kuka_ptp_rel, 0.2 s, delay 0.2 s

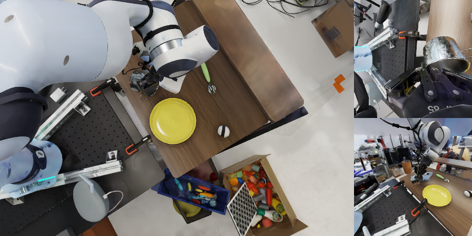R joints -1 34 1 -111 11 105 82, 430 49 113, -63 19 -75, 77 11 -63, 5. Camera 429 -213 906, 7 12 -99, 86 -52 0

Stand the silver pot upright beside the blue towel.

PTP_REL {A1 4.05, A2 -1.25, A3 -1.24, A4 -2.34, A5 -4.21, A6 3.57, A7 9.51}
GRIP(0.4)
